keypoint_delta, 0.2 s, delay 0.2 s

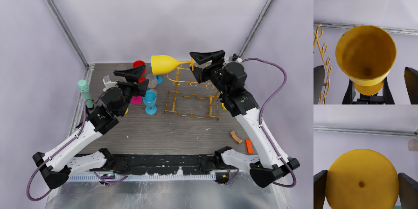R 139 512 489, -38 7 92, 14 99 -1, 75. L -71 539 445, 30 0 95, -10 -99 3, 86. Camera 973, -3 87 49, 100 3 0

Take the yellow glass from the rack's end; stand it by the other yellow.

R501499497501512499494485499 L500501501501493499502502500
